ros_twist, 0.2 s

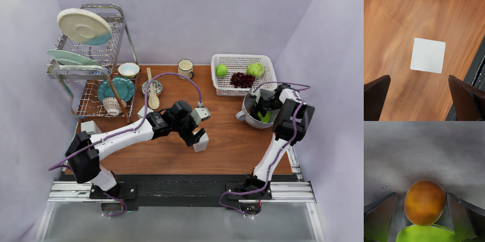R 401 -372 37, 25 65 -71, 91 -42 -6, 77. L 225 -50 170, 29 -66 -69, -90 -43 4, 86. Camera -160 5 965, 48 -1 -88, 0 -100 1

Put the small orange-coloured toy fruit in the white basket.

right_twist: {linear: {x: -0.004, y: 0.001, z: 0.001}, angular: {x: 0.02, y: 0.03, z: 0.01}}
right_gripper: {position: 0.035}
left_twist: {linear: {x: 0.018, y: -0.082, z: -0.012}, angular: {x: 0.14, y: -0.03, z: -0.28}}
left_gripper: {position: 0.086}
